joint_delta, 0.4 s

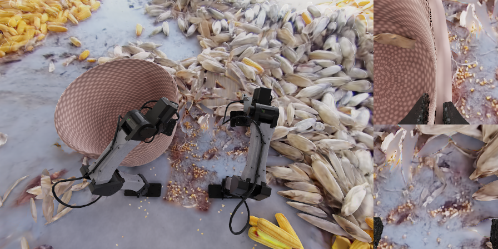R joints -13 77 100 -85 -6 -13, 273 -275 308, 46 0 -89, 1 -100 1, 94. L joints -47 79 109 -88 -20 -17, 233 70 352, 59 -12 -79, -37 -92 -14, 13. Camera -130 -38 954, 50 3 -86, 2 -100 -2

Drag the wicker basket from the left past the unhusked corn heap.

L463452440583460469487
